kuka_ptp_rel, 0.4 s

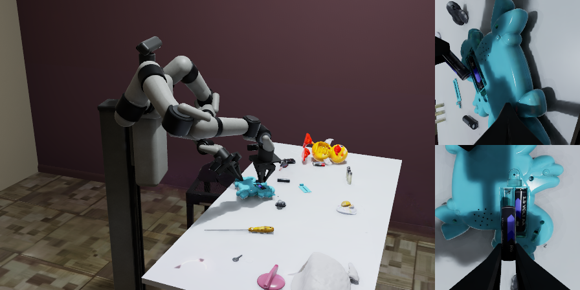R joints -57 45 -64 -106 -13 15 -77, 474 -87 68, -10 11 -99, 84 54 -2, 13. L joints -32 44 -87 -135 -30 63 -2, 387 -22 37, 69 -36 -63, -66 5 -75, 0. Torso joints 702. Base. Camera 592 -1750 807, -16 93 -34, 99 17 0

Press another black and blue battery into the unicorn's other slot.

R: PTP_REL {A1 1.26, A2 0.42, A3 -0.81, A4 -0.60, A5 -0.85, A6 0.01, A7 2.27}
R: GRIP(7.6)
